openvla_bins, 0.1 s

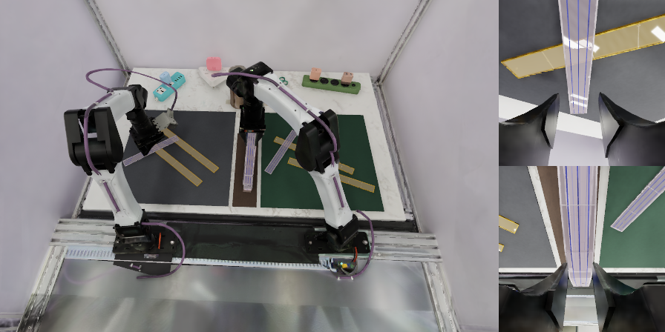R 6 -85 891, -2 47 88, 100 6 -1, 27. L -393 -69 989, 1 50 86, 54 73 -43, 44. Camera 866, -1 -49 -87

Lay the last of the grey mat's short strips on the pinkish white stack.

128 130 133 128 128 129 62 128 129 129 128 128 128 134
